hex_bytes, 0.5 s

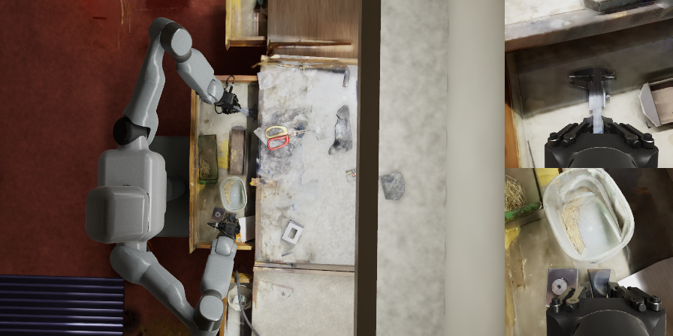R -46 2107 -198, 6 95 30, 97 1 -23, 25. L -11 2119 282, 42 90 -13, -29 0 -96, 14. Camera 2004, 2 100 1, 100 -2 0

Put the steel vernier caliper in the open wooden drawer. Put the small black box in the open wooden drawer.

7FC7FD804800800800FFF8007F67FE803800804FFF
